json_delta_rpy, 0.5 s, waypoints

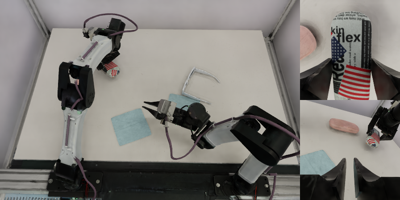R 245 49 153, 32 94 8, 85 -32 41, 12. L 509 251 65, 35 50 -79, 78 -63 -5, 61. Camera -176 17 938, 49 2 -87, 3 -100 -1

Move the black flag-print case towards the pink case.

{"right": {"position": {"x": 0.0, "y": 0.0, "z": 0.3}, "rotation": {"roll": 0.1, "pitch": -0.1, "yaw": 0.0}, "grip": 0.14}, "left": {"position": {"x": 13.8, "y": 38.1, "z": -16.4}, "rotation": {"roll": 0.0, "pitch": -2.0, "yaw": 4.6}, "grip": 0.59}}
